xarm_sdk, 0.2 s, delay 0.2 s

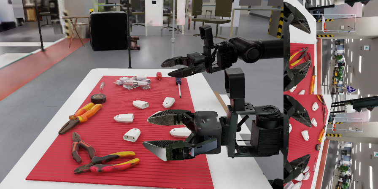R 471 -142 127, 95 25 -19, 26 -96 4, 94. L 520 309 126, 100 -6 -7, -6 -100 3, 94. Camera 483 787 395, 6 -93 -36, -100 -6 0
right.set_servo_cartesian([471.2, -141.9, 127.2, 166.6, -78.9, 28.3])
right.set_gripper_position(843)
left.set_servo_cartesian([519.9, 309.1, 125.5, 160.9, -85.5, 15.7])
left.set_gripper_position(845)

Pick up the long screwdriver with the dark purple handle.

right.set_servo_cartesian([445.0, -230.6, 111.0, 159.4, -65.6, 56.3])
right.set_gripper_position(626)
left.set_servo_cartesian([521.9, 210.7, 108.7, 184.8, -79.1, -17.9])
left.set_gripper_position(689)
